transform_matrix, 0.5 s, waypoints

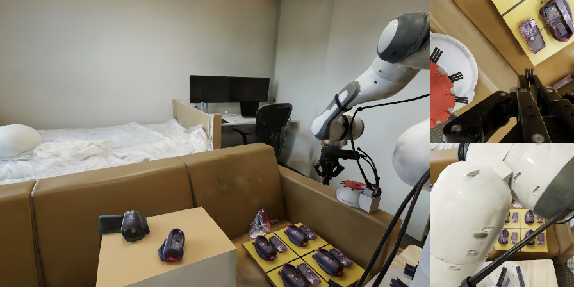R 468 -438 338, -2 4 -100, 67 74 2, 7. Camera 1 467 776, 81 -52 -28, -54 -84 0
matrix: -0.744 0.668 -0.016 0.468 0.667 0.744 0.035 -0.438 0.035 0.015 -0.999 0.338; gripper: 0.007

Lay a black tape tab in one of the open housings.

matrix: -0.433 0.902 0.003 0.475 0.902 0.433 0.008 -0.324 0.006 0.006 -1.000 0.188; gripper: 0.000
